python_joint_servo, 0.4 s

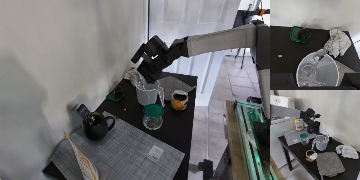R joints 1 116 100 -30 23 -8, 513 -65 169, 63 -38 -67, -15 -91 38, 29. Camera 317 551 558, 34 -75 -57, -92 -39 -3
arm.servo_j([0.015, 2.033, 1.742, -0.531, 0.406, -0.136])
arm.gripper.move(0.029)

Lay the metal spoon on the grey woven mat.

arm.servo_j([-0.104, 2.159, 1.921, -0.633, 0.174, -0.045])
